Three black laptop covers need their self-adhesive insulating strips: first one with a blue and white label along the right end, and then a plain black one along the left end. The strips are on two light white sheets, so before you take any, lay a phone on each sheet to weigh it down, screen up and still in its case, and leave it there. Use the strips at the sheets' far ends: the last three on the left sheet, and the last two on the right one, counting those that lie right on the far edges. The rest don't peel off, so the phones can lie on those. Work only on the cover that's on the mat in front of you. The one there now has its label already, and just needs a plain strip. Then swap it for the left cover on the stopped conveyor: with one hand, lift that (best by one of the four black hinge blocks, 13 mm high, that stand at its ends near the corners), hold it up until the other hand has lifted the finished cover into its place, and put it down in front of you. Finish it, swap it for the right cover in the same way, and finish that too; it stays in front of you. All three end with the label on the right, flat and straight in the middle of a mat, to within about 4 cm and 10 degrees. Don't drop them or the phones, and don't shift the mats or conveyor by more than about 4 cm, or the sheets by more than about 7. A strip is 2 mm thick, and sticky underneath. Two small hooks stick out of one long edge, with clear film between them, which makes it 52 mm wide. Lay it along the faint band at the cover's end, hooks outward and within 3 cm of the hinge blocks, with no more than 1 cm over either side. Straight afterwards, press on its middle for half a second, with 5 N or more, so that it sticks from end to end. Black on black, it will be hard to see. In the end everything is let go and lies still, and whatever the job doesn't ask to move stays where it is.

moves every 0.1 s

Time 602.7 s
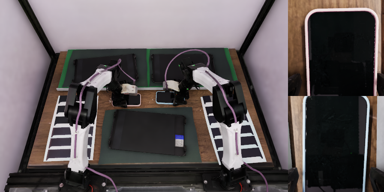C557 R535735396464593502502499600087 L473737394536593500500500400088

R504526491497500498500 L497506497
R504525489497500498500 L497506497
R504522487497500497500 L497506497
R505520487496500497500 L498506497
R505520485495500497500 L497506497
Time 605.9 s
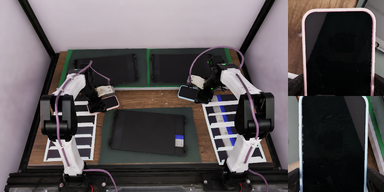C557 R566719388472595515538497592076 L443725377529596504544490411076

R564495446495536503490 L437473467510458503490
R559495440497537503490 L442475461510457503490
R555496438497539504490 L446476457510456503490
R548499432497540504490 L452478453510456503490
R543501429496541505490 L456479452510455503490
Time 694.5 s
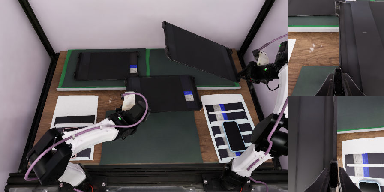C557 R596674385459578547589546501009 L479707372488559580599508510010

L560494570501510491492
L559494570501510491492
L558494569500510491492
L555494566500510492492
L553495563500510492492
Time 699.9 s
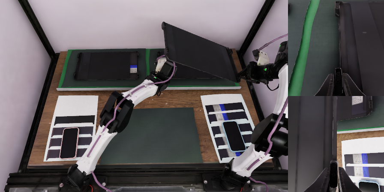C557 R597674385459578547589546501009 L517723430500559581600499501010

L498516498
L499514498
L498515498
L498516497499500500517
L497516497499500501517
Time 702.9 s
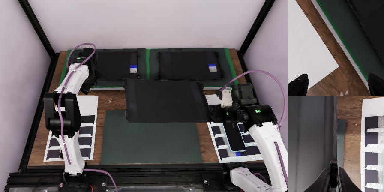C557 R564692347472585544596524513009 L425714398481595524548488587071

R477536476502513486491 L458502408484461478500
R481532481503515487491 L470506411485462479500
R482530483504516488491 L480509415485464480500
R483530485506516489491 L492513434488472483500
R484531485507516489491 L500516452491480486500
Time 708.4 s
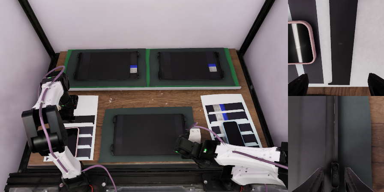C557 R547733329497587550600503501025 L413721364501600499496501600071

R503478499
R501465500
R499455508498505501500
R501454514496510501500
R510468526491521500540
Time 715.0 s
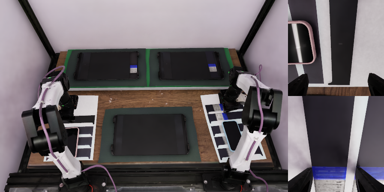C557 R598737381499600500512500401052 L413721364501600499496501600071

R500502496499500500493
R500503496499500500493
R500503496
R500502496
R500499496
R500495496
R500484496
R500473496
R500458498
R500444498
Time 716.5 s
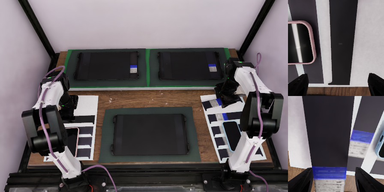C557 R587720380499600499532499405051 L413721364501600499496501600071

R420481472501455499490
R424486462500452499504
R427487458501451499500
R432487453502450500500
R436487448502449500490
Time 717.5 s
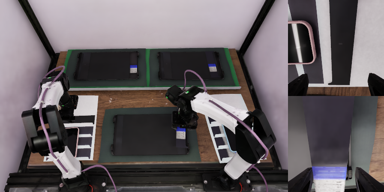C557 R539720344503600495600497495051 L413721364501600499496501600071

R490506492504489502490
R493500501504495503504
R494496504504497503500
R495493504504498503490
R495493502504498502490
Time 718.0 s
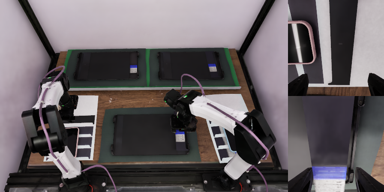C557 R539723343502600496600498500051 L413721364501600499496501600071

R496493502503499502504
R497493501503499502500
R497493501503499502490
R497493501503499502490
R498496500502499501504
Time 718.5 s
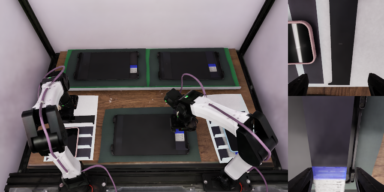C557 R538721344500600498600500501051 L413721364501600499496501600071

hold
R500501500500500499490
hold
R501501501500500499504
R500505501
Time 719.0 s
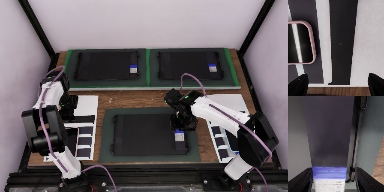C557 R537721344500600499600500501051 L413721364501600499496501600071

R500509501
R499519500499500500490
R498529499
R498534500499500499504
R496535501
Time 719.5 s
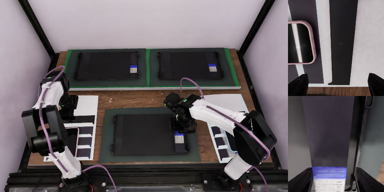C557 R538728343501600499600499502051 L413721364501600499496501600071

R496529502
R496523503500501501490
R497516504
R498512503500501500504
R499509501
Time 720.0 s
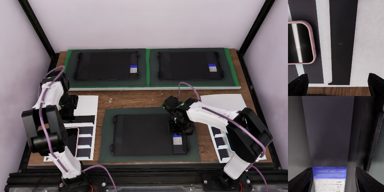C557 R537733344499600500600501502051 L413721364501600499496501600071

R500508500
R501507499498501499490
R502507498
R502507498498501499514
R502506498498501499507
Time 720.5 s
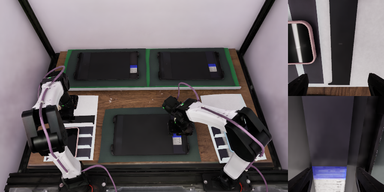C557 R537735344500600500600500502057 L413721364501600499496501600071

R501504498499501499505
hold
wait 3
R501491499
R501481499
R501477500
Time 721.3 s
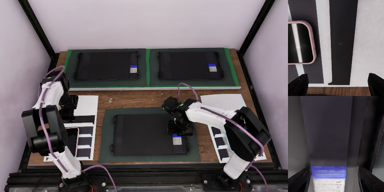C557 R537735343501600498600499502058 L413721364501600499496501600071

R500473501
R497476503501500502460
R497480503502500502460
R497487503502500502464 L499503501
R496491503503500503488 L497507501
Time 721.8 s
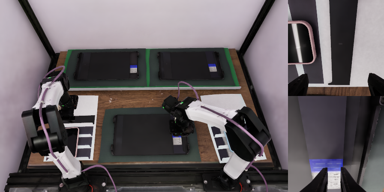C557 R538733342503600496600498502011 L413721364501600499496501600071

R495497504503500503493 L495516502
R495503504503500503500 L492525502
R496508502503500502500 L492531502
R497512502 L492533504
R497513502 L495528506
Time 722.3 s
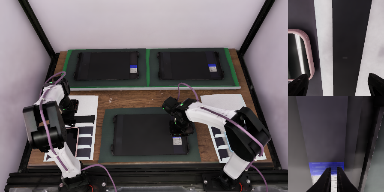C557 R537735343502600498600498501006 L411731363501600497494503600071

R497516502 L496523507502502501500
R497515502 L497516507503502501500
R497515502 L497513506502502500500
R497514502 L497514506502502500500
R497514502 L497515506502502501500
R497515502 L497514506502502501500
R497514502 L497514505502502501500
R497514502 L497514506502502501500
R497514502 L497514506502502501500
R497514502 L497514506502502501500
R497514502 L497514506502502501500
R497515502 L497514506502502501500
R497514502 L497514506502502501500
R497514502 L497514506502502501500
R497514502 L497515506502502501500
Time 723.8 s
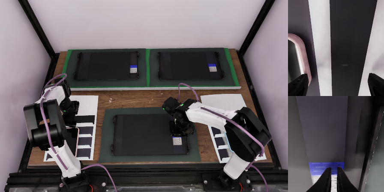C557 R537735343501600498600499501006 L411734363501600497494503600071

R497514502 L497514506502502501478
R497514502 L497514506502502501478
R497514502 L497514508503502501485
R497515502 L496513515506502501500
R497515502 L496513515506502501500
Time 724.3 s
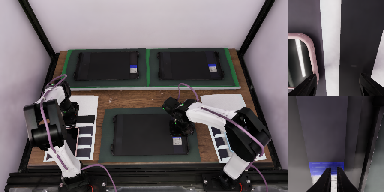C557 R537735343501600498600499501006 L411734361502600493495507600050

R497514502 L496513515506502501500
R497514502 L496513515506502501494
R497514502 L496513515506502501494
R497515502 L496513516507502501495
R497515502 L496513517507502501500
R497514502 L496513518507502501500
R497514502 L496513518507502501500
R497510502 L496509518508502501500
R497505502 L496505518508502501500
R497493502 L496494518507502501500
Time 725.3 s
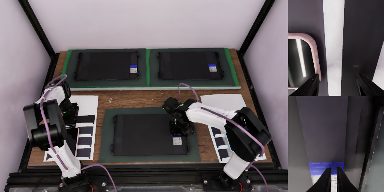C557 R537735343501600498600499501006 L411734360502600492495508600045

R497481502 L496484518507502501500
R497466502 L496469518508502501500
R497451502 L497456517507501501500
R498443496504499502500 L507449514506507501500
R502441487507499502500 L518446507504513501500
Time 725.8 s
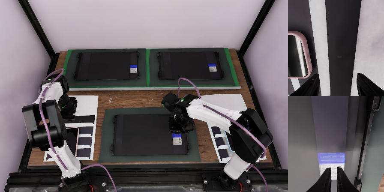C557 R536726343501600499600499501006 L410726365501600497497503600044

R509448471511499501534 L540456500503527501500
R513454462514500500534 L558466497502538501500
R516463458516501500522 L571477492501547500500
R520472456516502498500 L574483488501552500500
R519480468513503498500 L572488480501553500500
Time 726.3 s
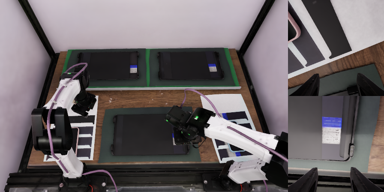C557 R538712328498599516600501507039 L434718365500600498545501589044

R517485479511505498500 L570491473501554500500
R514490492507506498500 L566491466501555500500
R512494498505505498500 L563491464501555500500
R508495500503503498500 L557492461501554500500
R507496501502502499500 L553494458501553500500
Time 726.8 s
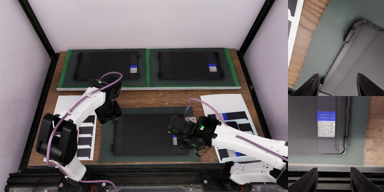C557 R541710324500597523600499503039 L461717352499600498591502540044

R506495500 L540500463500544500500
R505495500 L530505469501536499500
R505496500 L516508482501522499500
R503496500 L508509492502513498500
R502498500 L505503500503507497500
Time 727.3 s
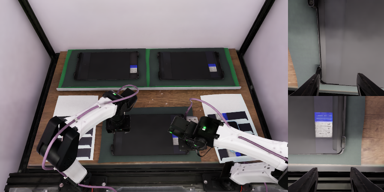C557 R542709324501597524600499502039 L469721342497600495600504507044

L505499503504505497500
L505496502504504498500
L504495502503503498500
L503495500503503498500
L503495500502503498500
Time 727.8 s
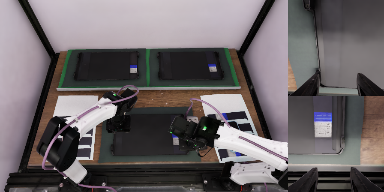C557 R542709324501597524600499502039 L470722342498600496600502504044

L503496500502502498500
L502496500
L502498500
hold
hold
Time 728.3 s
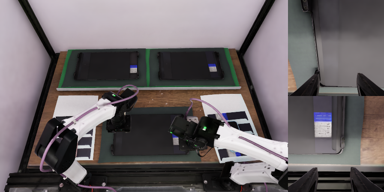C557 R542709324501597524600499502039 L470721342499600498600501503044

hold
hold
L496500504500496500525
L491500509500491500525
L479500519500479500517
L468500529500469500500
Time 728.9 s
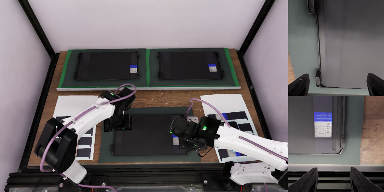C557 R542709324501597524600499502039 L467721344500600498599501511069

L455500537500458500500
L449500541500452501500
L445499542500449501500
L442497541501447500500
L438497535501447500500
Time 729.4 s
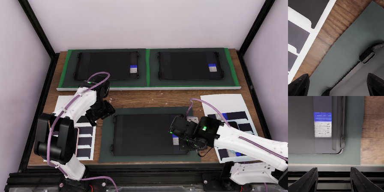C557 R542709324501597524600499502039 L446721357501600498576501565069

L434497530501447500500
L431498524500447500500
L429498520500447500500
L434501514500451501500
L439504510500455501500
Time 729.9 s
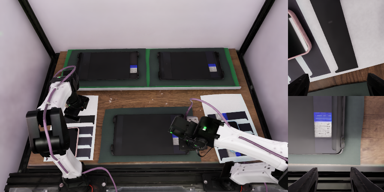C557 R542709324501597524600499502039 L420721364502600499523500597069

L456512507499467501500
L468517507500476501500
L481521508500485501500
L489524506500491501500
L493524502499494501500
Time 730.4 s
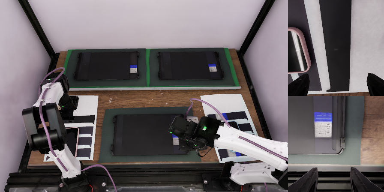C557 R542709324501597524600499502039 L412726366501600501501499600069

L494523499498495500500
L494516500498495500500
L494511500498496501500
L494509499498496500500
L494508497497496500500
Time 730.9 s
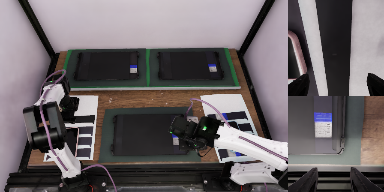C557 R542709324501597524600499502039 L411729366501600502500498600069

L495508496497496500500
L495508496496496500500
L496508496497497500500
L497505497498498500500
L498502498
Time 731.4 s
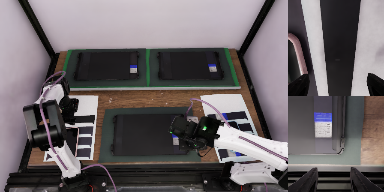C557 R542709324501597524600499502039 L410731365502600499497501600069

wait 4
L499500500
L499502501
L499504501
L499506502
L499508501
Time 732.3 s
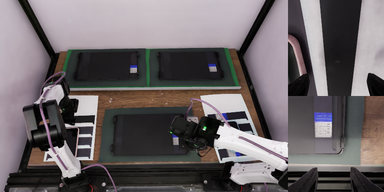C557 R542709324501597524600499502039 L410732366502600500496500600069

L499509501
L499510501
L499510501
L499510501
L500510500
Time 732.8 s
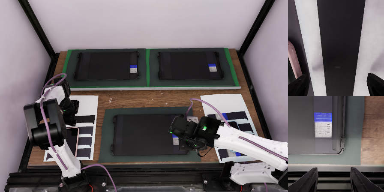C557 R542709324501597524600499502039 L410735365502600499496501600069

L500510501
L499509501
L499507501
L499505501
L500504501
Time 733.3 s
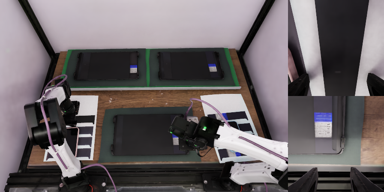C557 R542709324501597524600499502039 L410736365502600499496501600069

L500504501
L500504501
L500504501
L500504501
L500504501
L499504501
L499504501499500501480
L500504501499500501480
L500503499499500500487
L500503500
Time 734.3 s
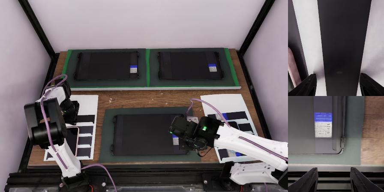C557 R542709324501597524600499502039 L410736366501600500496500600051

L500503500
L501503500
L501503500499500500493
L500503500499500500493
L500503500499500500494
L501503500499500500504
L501503500
L500499500
L500495500
L500484500
L501473500
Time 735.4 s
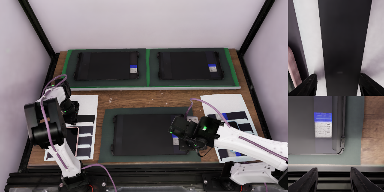C557 R542709324501597524600499502039 L410736366501600499496501600050

L500458501
L501445501
L510441502501507501500
L521440500502513501500
L542451496502526500500
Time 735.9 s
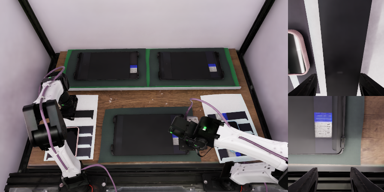C557 R542709324501597524600499502039 L412725367501600498501502600050

L560460494501538500500
L572471489501547500500
L576477485501552499500
L574481478501554499500
L571484470501555499500
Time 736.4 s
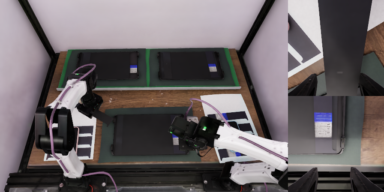C557 R542709324501597524600499502039 L440719364500600498556502583050

L567486463500555499500
L564486460501555499500
L558486457501554499500
L553488455501553499500
L540494461500545499500
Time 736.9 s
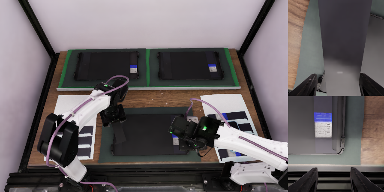C557 R542709324501597524600499502039 L465719350498600498596502529050

L530499467500537498500
L516503480501524498500
L509504489501514497500
L506498497503508496500
L507492500503506496500
